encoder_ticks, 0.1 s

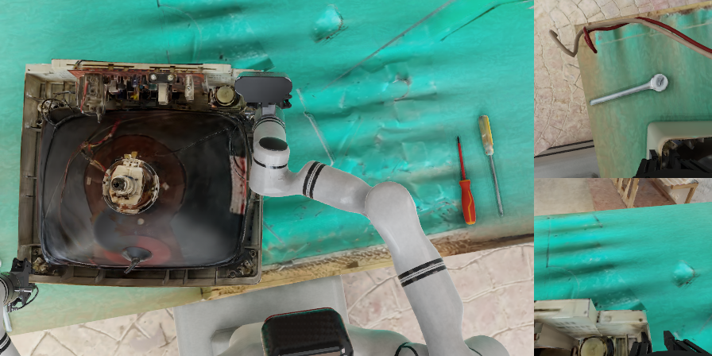R joints 90 108 -153 -44 -123 -64 262, 520 -54 118, 53 -14 -83, -17 -98 6, 23. L joints -4 -85 64 88 132 111 -244, 217 471 113, 4 -2 -100, 98 -17 4, 20. Camera 253 97 1449, 7 -9 -99, -15 -99 8
3068,3277,309,1543,651,1325,5025,23,1998,1087,2775,3050,3549,3309,-732,20

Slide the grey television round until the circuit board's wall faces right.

3063,3265,296,1539,658,1278,5030,17,1967,1065,2754,3037,3562,3291,-710,17
